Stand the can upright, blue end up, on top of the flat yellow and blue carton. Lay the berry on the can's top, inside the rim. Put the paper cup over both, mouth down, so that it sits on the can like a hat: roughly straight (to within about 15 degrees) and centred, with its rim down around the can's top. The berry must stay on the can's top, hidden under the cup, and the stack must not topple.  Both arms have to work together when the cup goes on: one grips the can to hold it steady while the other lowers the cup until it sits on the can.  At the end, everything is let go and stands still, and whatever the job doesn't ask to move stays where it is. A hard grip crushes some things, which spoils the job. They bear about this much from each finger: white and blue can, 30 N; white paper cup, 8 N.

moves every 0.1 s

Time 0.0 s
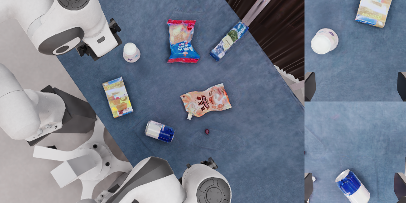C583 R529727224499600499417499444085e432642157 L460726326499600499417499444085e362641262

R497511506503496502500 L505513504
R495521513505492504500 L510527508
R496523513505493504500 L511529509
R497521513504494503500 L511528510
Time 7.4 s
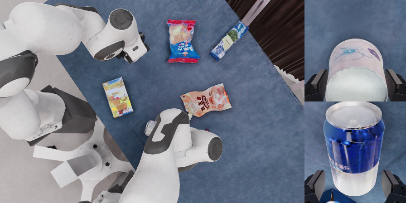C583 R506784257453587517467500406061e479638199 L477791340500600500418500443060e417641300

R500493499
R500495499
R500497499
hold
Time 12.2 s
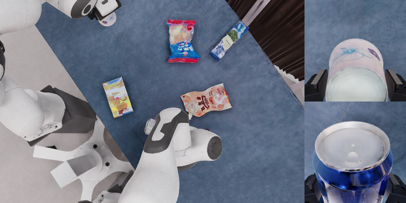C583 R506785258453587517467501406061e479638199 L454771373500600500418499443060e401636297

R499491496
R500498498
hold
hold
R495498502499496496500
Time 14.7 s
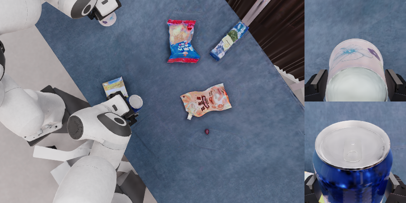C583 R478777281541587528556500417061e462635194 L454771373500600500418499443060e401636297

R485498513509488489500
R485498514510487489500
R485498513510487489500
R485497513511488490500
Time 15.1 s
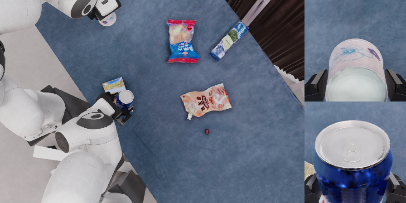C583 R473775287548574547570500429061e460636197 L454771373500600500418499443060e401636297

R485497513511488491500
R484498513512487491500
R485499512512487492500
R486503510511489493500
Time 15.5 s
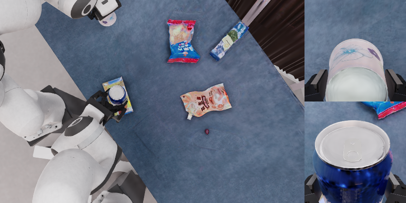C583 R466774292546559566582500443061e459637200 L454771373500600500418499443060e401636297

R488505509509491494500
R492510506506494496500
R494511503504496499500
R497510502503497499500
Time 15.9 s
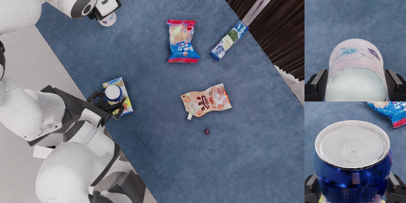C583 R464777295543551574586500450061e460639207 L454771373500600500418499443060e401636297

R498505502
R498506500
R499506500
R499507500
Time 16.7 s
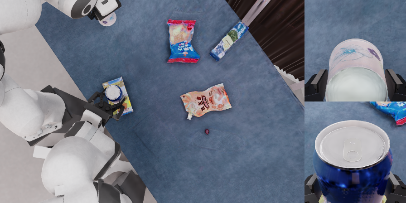C583 R463781295543550576587500451061e462641212 L454771373500600500418499443060e401636297

R499502500
R499502500
R499502500
R499502500
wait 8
R499501500500500501524
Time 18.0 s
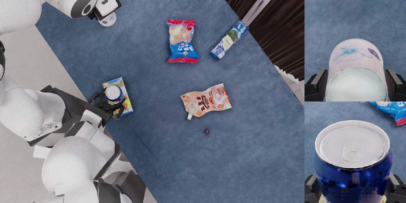C583 R463781295543550576587500451063e462641212 L454771373500600500418499443060e401636297

R499501500500500501524
R499500500500500500521
R501498500500500500512
R499481496497500501500
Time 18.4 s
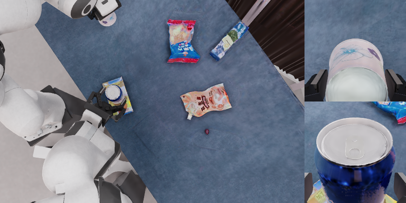C583 R463782295542550576587501451085e462641213 L454771373500600500418499443060e401636297

R497464491495500502500
R497452489492501504500
R499457487490503505500
R509471490489507506500
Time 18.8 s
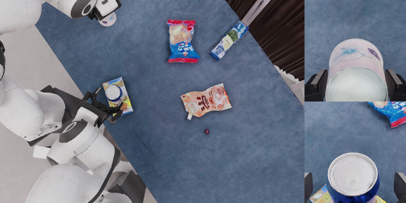C583 R462764291541561568585501448085e455634188 L454771373500600500418499443060e401636297

R515476492489510506500
R520487490491513505500
R523492489492516505500
R526497488494517504500
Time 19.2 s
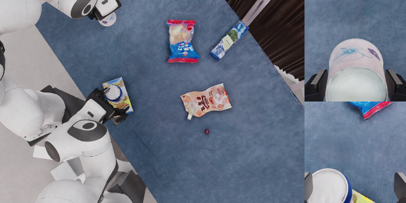C583 R471759287547572552573501432085e452634178 L454771373500600500418499443060e401636297

R527496489494517504500
R527495489495517504500
R526496488495518505500
R526496489496518506500
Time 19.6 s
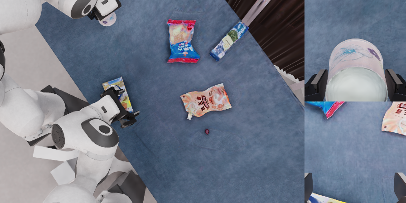C583 R482758283553578534553501415085e453634176 L454771373500600500418499443060e401636297

R526496490496517506500
R526495491496517506500
R525496490496517506500
R524497490497517506500
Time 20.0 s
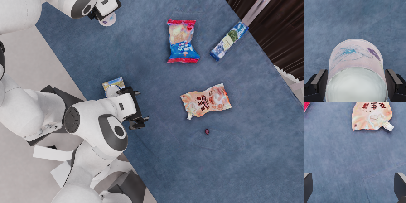C583 R493756279552584517529501404085e455634176 L454771373500600500418499443060e401636297

R525499490497518506500
R526500491498518507500
R526500492498517507500
R526500492499516507500
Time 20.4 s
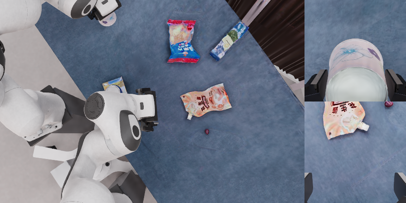C583 R504756274546589502504501400085e458634178 L454771373500600500418499443060e401636297

R525500491499517507500
R525500492500517507500
R526500491500517507500
R525501492501517507500
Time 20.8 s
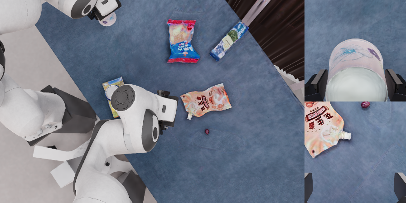C583 R515756270536593492478501403085e461634181 L454771373500600500418499443060e401636297

R525502492501517507500
R525506492502518507500
R525509492502518507500
R525515492502517506500
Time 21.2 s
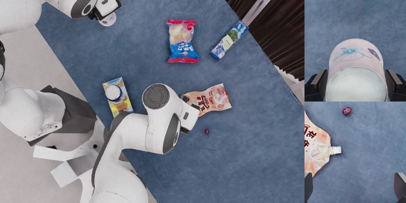C583 R525759266524596487453500412085e466634186 L454771373500600500418499443060e401636297

R525518494503517506500
R525522493504517506500
R526522493504517506500
R525522493504517505500
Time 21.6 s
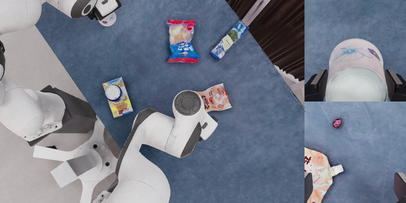C583 R536767262513598487432500427085e473636193 L454771373500600500418499443060e401636297

R525522494505517505500
R525522494506518504500
R525521493506517504500
R515513497503510503500
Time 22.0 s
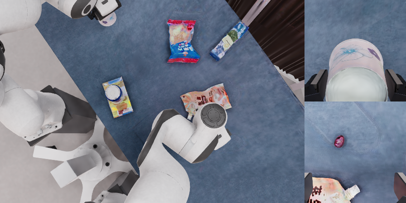C583 R545775259506600492417500444085e480638198 L454771373500600500418499443060e401636297

R512512499503508502500
R511511499503509502500
R514514496503509502500
R510510497502506501500
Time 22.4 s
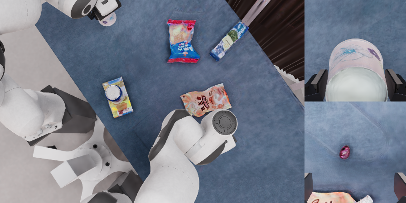C583 R551781257502600496410500456085e485641202 L454771373500600500418499443060e401636297

R506506501502504501500
R504506500502504501500
R507508498502504501500
R506508499502503501500
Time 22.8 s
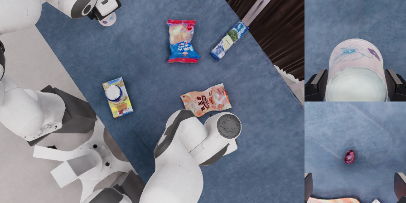C583 R553783257501600497408500460085e487642203 L454771373500600500418499443060e401636297

R504505500502503501500
R502503501
R502504500501502500460
R502506501501502500460
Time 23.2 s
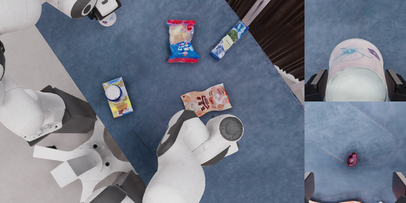C583 R554785256500600499407500464077e489643204 L454771373500600500418499443060e401636297

R502506501501502500460
R501503501500501500467
R500500501500500500476
R500499501500500500485
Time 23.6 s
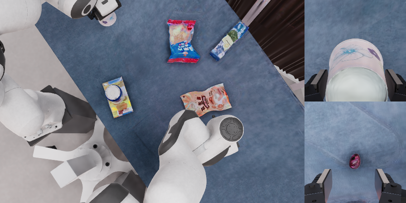C583 R555786257500600500406500465046e490643205 L454771373500600500418499443060e401636297

R499500500500500501494
hold
hold
hold
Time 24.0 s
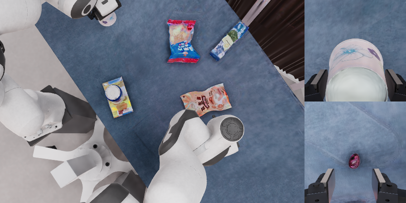C583 R555786257500600499406500465040e490644205 L454771373500600500418499443060e401636297

R500511500
R500519499500501500500
R501521499
R501516500500502499500
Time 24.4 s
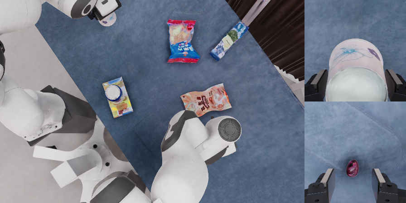C583 R555792256500600499406499466040e493646208 L454771373500600500418499443060e401636297

R501510501
R501511501
R501511501
R501507501
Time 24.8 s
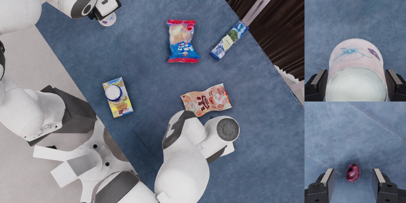C583 R555797256500600499406500467040e495648211 L454771373500600500418499443060e401636297

R501505500
R500506500
R500509500
R501506501
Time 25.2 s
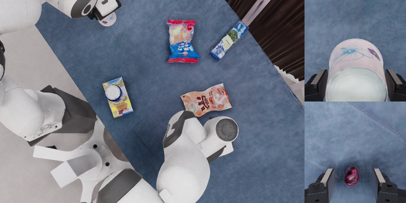C583 R555799256500600499406500467040e496649212 L454771373500600500418499443060e401636297

R501503501
R501501501
hold
hold
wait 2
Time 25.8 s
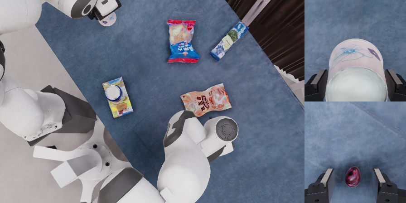C583 R555799256500600499406500467040e496650212 L454771373500600500418499443060e401636297

R500501500501500500472
R500501500501500500472
R500501499500500500476
R500500500500500500485
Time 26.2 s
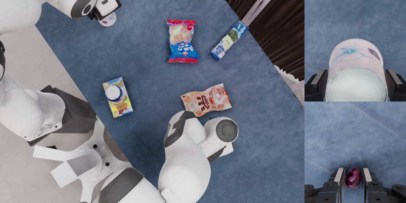C583 R555800256500600500406500467016e497650212 L454771373500600500418499443060e401636297

R500500500500500500494
hold
hold
R500483500
R500466500
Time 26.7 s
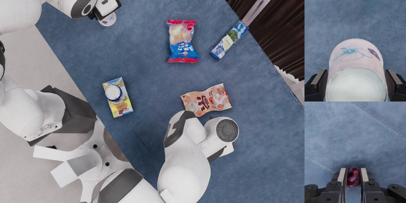C583 R555797256500600500406500467013e496649211 L454771373500600500418499443060e401636297

R499461499
R498472498
R499493498
hold
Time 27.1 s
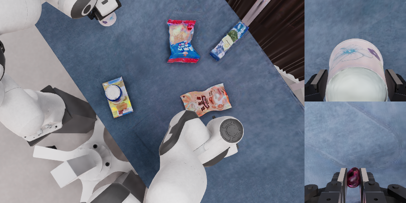C583 R555787256500600500406500467013e490643205 L454771373500600500418499443060e401636297

hold
hold
R487489505500498500500
R474477510500496500500
R462465514500495500500
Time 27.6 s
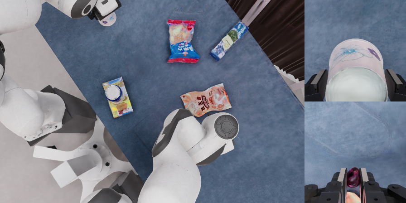C583 R549781259500600500407500463013e485641202 L454771373500600500418499443060e401636297

R461463513500495500500
R463466513500495500500
R462467514500495500500
R460466514500494500500
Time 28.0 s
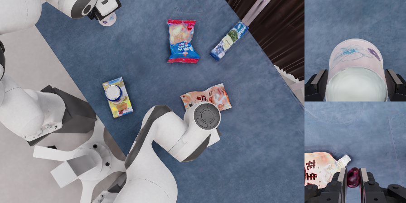C583 R533767266500600500410500456013e473636192 L454771373500600500418499443060e401636297

R460466514500494500500
R464475512500495500500
R467484512500496501500
R471491510500496501500
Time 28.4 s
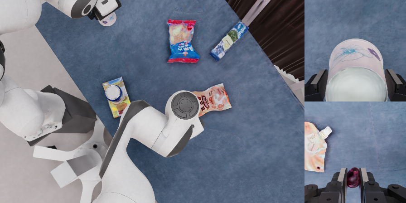C583 R519758272500600500414500449013e466634185 L454771373500600500418499443060e401636297

R470493511500496500500
R467494512500496500500
R466496512500495500500
R468498512500495500500
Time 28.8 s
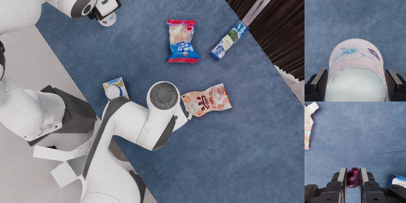C583 R506756277500600500418500443013e463634184 L454771373500600500418499443060e401636297

R468498512500496500500
R466499513500496501500
R465499513500495501500
R467500513500495500500
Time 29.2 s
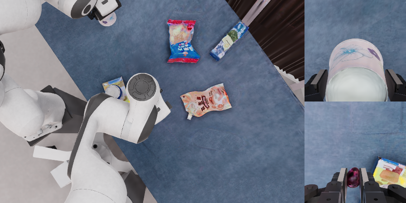C583 R492755283500600500422500437013e461634185 L454771373500600500418499443060e401636297

R467501514500495500500
R466500515500495500500
R467500515500495500500
R466500514500495500500
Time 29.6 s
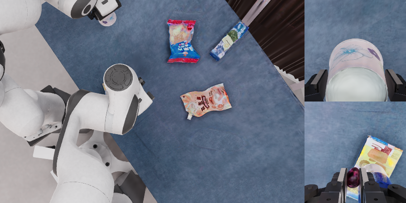C583 R480755288500600500426500432013e460634187 L454771373500600500418499443060e401636297

R466500513500496501500
R469500513500496501500
R473500512500496500500
R482500508
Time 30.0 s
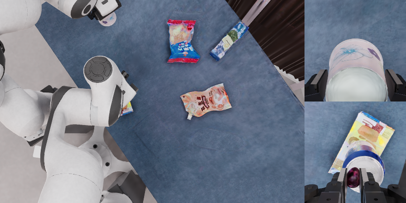C583 R466755294500600500431500427013e459634190 L454771373500600500418499443060e401636297

R486500506500498500500
R488500505
R486500506500497500500
R488500505
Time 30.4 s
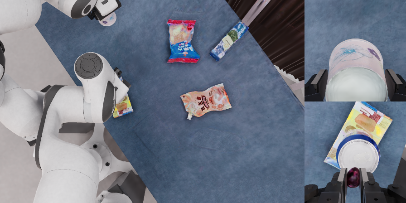C583 R461755296500600500433500425013e459635192 L454771373500600500418499443060e401636297

R492500503
R494500503
R493500503500499500500
R493500503
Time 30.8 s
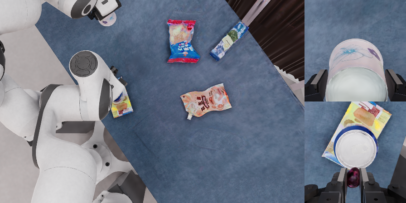C583 R458755297500600500434500425013e459635193 L454771373500600500418499443060e401636297

R493500503500498500500
R495500502
R497500502
hold
